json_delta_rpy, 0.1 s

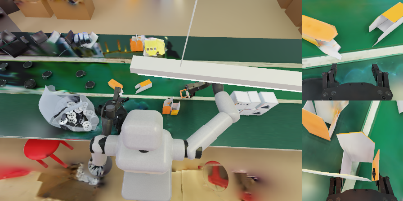R 506 -298 115, 4 57 -82, 89 35 29, 60. L 466 227 85, 80 -12 -58, -16 -99 -1, 72. Camera -158 -42 1140, 49 3 -87, 5 -100 0

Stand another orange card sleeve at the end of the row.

{"right": {"position": {"x": -5.0, "y": -1.8, "z": 0.1}, "rotation": {"roll": 0.7, "pitch": 0.7, "yaw": 0.2}, "grip": 0.76}}
